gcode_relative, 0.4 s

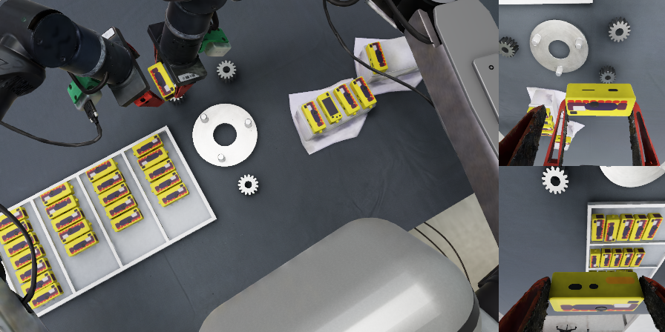R 524 -27 217, 1 38 -92, -100 8 3, 60. L 529 -1 243, -4 -33 -94, 100 -8 -2, 86. Camera 217 8 919, 15 -10 -98, -55 -84 0

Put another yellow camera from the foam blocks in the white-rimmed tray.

T1 G91 G1 X0.4 Y-0.3 Z-0.2 A0.0 B0.0 C0.0 S46.7
T2 G91 G1 X-1.9 Y-2.3 Z-8.3 A0.1 B0.2 C-0.3 S86.8
